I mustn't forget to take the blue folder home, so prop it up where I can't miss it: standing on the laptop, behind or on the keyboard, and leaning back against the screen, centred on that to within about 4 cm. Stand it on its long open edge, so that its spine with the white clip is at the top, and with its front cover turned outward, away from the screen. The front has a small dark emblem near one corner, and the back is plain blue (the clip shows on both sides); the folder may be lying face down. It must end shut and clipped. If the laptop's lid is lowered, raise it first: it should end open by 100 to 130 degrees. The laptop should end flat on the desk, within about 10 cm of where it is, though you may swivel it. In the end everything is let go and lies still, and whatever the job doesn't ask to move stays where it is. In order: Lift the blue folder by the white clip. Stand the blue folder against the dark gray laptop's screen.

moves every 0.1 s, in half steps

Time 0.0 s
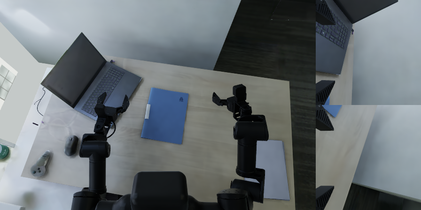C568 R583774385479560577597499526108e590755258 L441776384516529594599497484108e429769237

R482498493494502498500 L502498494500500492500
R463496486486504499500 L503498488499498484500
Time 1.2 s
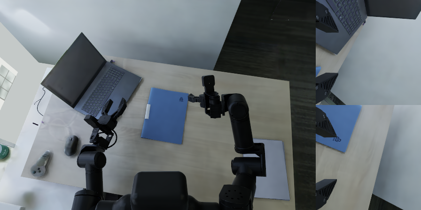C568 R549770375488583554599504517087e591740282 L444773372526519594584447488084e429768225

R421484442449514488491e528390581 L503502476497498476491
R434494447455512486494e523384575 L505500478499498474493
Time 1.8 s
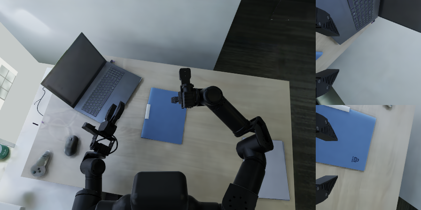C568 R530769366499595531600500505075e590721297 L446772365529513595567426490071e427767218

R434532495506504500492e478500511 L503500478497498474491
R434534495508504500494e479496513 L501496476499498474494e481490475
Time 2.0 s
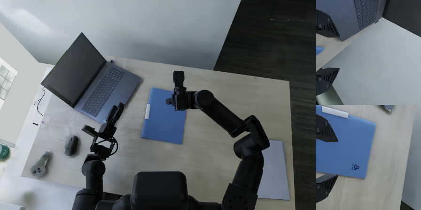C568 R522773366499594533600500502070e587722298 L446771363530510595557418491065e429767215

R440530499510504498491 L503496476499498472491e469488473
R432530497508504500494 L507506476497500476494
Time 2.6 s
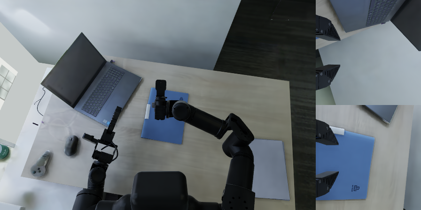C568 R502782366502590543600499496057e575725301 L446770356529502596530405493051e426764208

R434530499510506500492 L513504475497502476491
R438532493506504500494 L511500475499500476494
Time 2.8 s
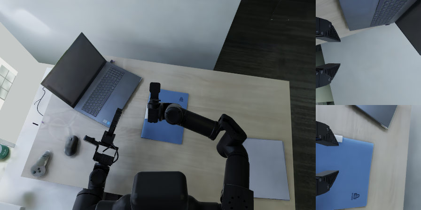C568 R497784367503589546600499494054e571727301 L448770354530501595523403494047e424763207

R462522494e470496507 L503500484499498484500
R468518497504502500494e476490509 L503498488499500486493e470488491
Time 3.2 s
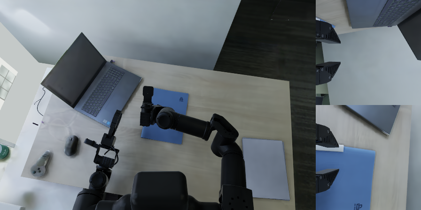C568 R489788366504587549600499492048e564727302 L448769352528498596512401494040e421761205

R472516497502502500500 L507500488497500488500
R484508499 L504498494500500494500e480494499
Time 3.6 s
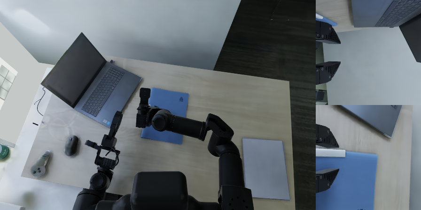C568 R485791366505587549600500490047e560727302 L448769350528496596506400494039e418760204

R486504503 L504502494498500494500
R486504503502500498500 L504500494500500494500
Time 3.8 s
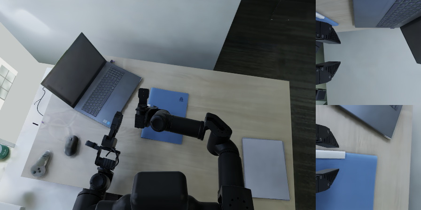C568 R484792366505586550600499490047e559725303 L449769349528496596503400495039e418760203

R486506501502502500500 L502498494500500494500e486494499
R486506499 L502500494500500494500e482494499
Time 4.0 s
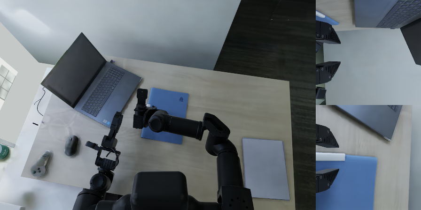C568 R483792366506586551599499490047e557725303 L448769349528496596501400495039e417759203

R490506498e490486506 L504500494
R494504498e494486508 L504502496
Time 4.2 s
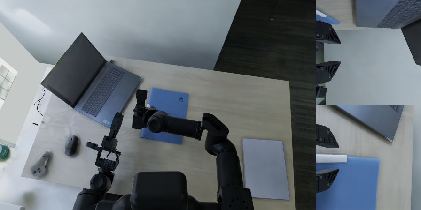C568 R482793365505586550599500489047e556725303 L449769349528495596500400495039e416759203

R500496504
hold
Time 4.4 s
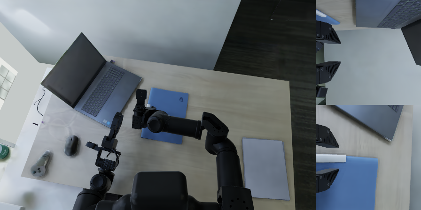C568 R482793366506586551599499490047e556724304 L449769349528495596500400495039e416759203

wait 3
R500512502
R502524502
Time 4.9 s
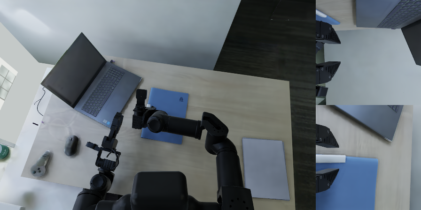C568 R482794366505586551599500490047e556724304 L449769348528495596500400495039e416759203

R504536500
R502540498
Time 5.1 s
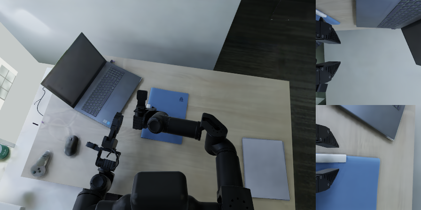C568 R482797366505586551599500490047e556726303 L449769348528495596500400495039e416759203

R502534498502500498493
R502524498502500500493
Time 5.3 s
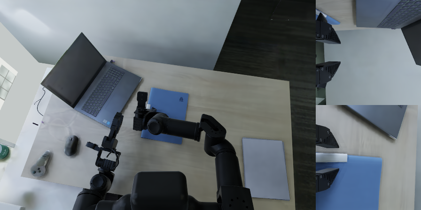C568 R482800366506585552599500490044e555727302 L449769348528495596500400495039e416759203

R500514496500500500478
R502508500500500500481e498490506
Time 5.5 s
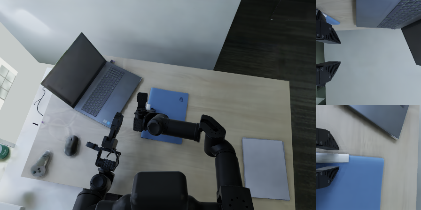C568 R482801366505585552599500490033e555727302 L449769348528495596500400495039e416759203

R502504500500500500472e498488506
R502504498500500498479
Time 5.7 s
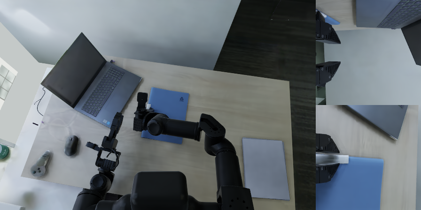C568 R482801366505585552599500490021e555726303 L449769348528495596500400495039e416759203

R504504498498500498486
R504506498498500498489
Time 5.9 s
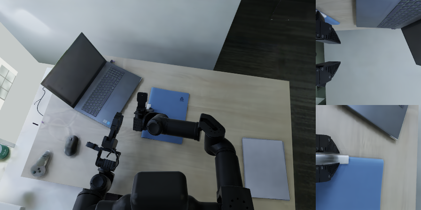C568 R482801366505585552599500490020e555725303 L449769348528495596500400495039e416759203

R504506498500500498489
R504506498500500500489
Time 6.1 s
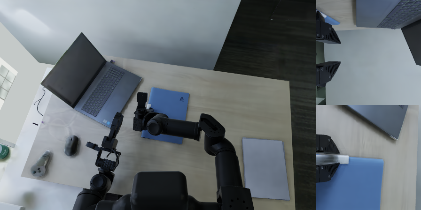C568 R482801366505585552599500490020e555725303 L449769348528495596500400495039e416759203

R504504498
R504502498
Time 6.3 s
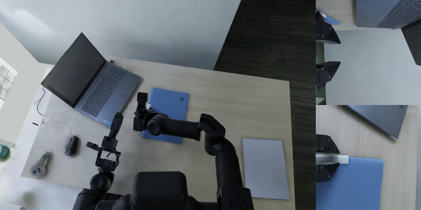C568 R482801366505585552599500490020e555725303 L449769348528495596500400495039e416759203

R502492498
R502484498
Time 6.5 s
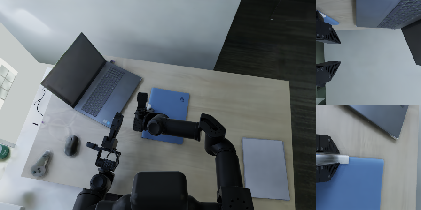C568 R482801366506585552599500490020e555725303 L449769348528495596500400495039e416759203

R500468500502500500490
R498452504506500500490
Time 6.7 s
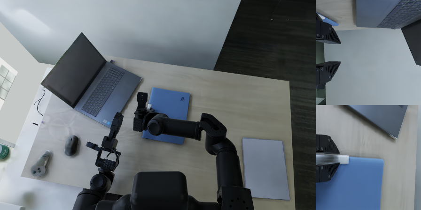C568 R483798365507585552599499490020e556724304 L449769348528495596500400495039e416759203

R496452504508500500490
R494456506508500500490
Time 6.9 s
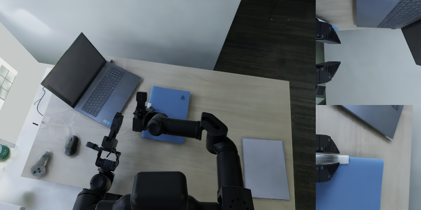C568 R483794365507584554599498490020e557723304 L449769348528495596500400495039e416759203

R496472504e502482508
R496484506e502484508
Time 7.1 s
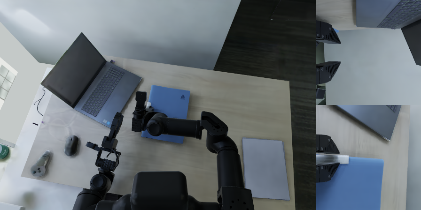C568 R482792365507584554599498489020e557722305 L449769348528495596500400495039e416759203

R498492504
R498492504
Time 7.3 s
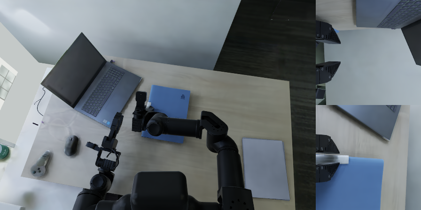C568 R482792366507583555599498489020e557721305 L449769348528495596500400495039e416759203

R498492502
R498492502
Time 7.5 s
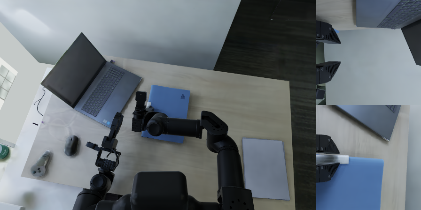C568 R482792365507583555599498490020e557721305 L449769348528495596500400495039e416759203

R498496504
R498496504
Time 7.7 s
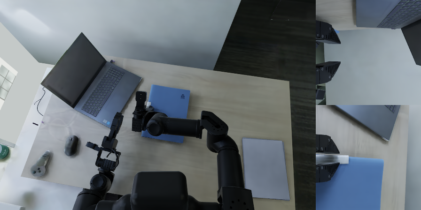C568 R482792366507583555599498490020e557721305 L449769348528495596500400495039e416759203

R498498502
hold
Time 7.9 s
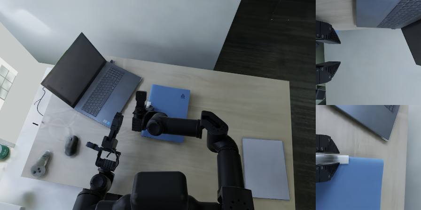C568 R482791366507583555599499489020e557721305 L449769348528495596500400495039e416759203

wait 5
R506494510500502500490 L518500497500502500500
R513488519 L536500492500504500500
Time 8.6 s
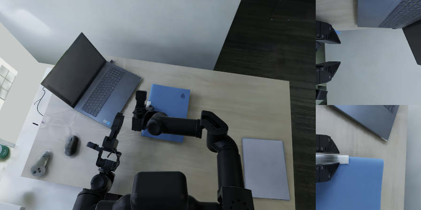C568 R482791367507583555599499489020e557721305 L451769348529495596500400495039e417759203

R519480531500504500490 L553502488500508500500
R526476539500508500490 L561504487498510500500
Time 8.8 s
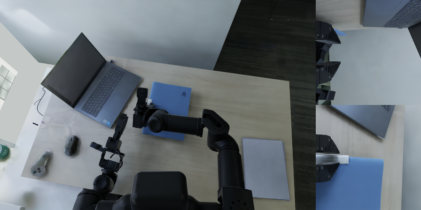C568 R484789369508583555599499488020e557720306 L455769347531495595500400495039e417759203

R526474541500508500490 L565504487498510498500
R526476539 L567502487500508498500
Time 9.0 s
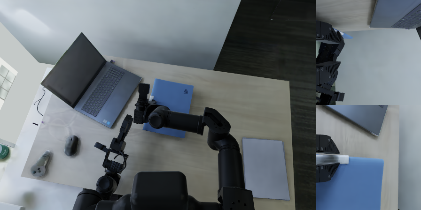C568 R486787373509583555599499485020e557718307 L462770345534496594500400496039e419760203

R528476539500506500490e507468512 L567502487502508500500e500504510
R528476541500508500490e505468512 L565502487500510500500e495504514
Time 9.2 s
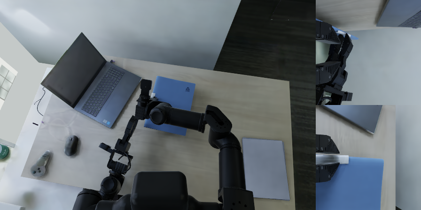C568 R489784378510584554599499483020e558714308 L470770343537495593499400495039e420760203

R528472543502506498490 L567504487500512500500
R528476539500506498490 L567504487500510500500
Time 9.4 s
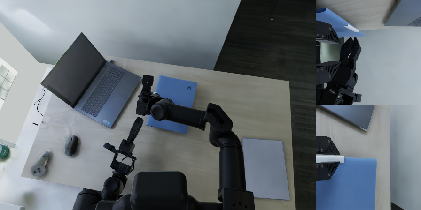C568 R492781382512583554598499481012e558712309 L477770342541495591499400495039e420761204

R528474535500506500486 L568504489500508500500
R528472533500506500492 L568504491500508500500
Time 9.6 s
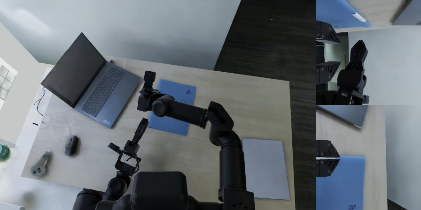C568 R493779385512583554598499480004e558711309 L482771341543495590499400495039e422761204

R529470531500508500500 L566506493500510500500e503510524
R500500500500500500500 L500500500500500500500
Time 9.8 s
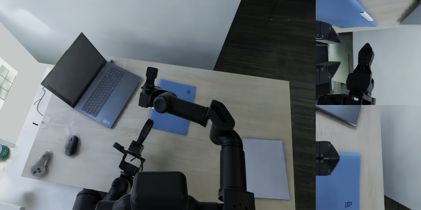C568 R496776388514583554597499477000e559709309 L489771340546495589499400495039e423762206

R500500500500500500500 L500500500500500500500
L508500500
